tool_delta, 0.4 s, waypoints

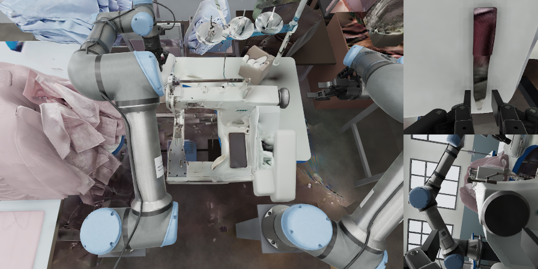R 428 772 509, -100 0 -2, 0 99 17, 87. L -209 934 740, 7 94 -33, 99 -11 -8, 25. Camera 997, 0 92 39, 100 0 0

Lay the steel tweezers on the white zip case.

R500500500500500500501 L497501493500500500509
